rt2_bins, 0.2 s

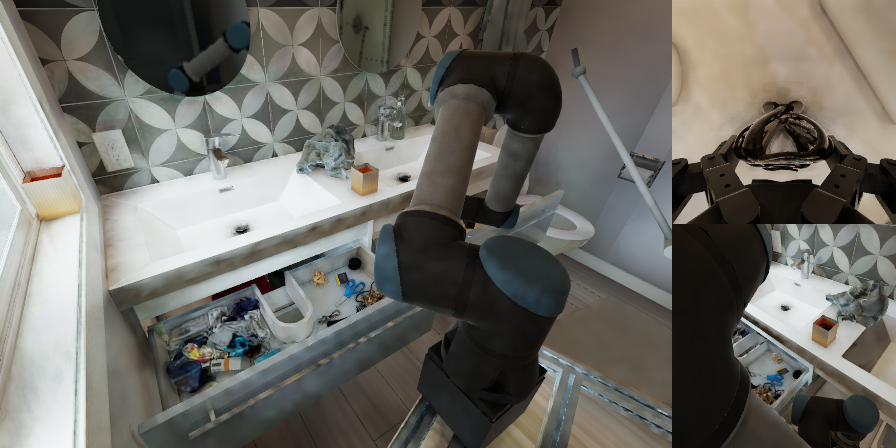R 449 -424 -224, 0 0 -100, -81 59 0, 72. Camera -154 398 522, 71 -44 -55, -53 -85 0

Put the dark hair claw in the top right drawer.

0 128 128 128 128 128 128 142
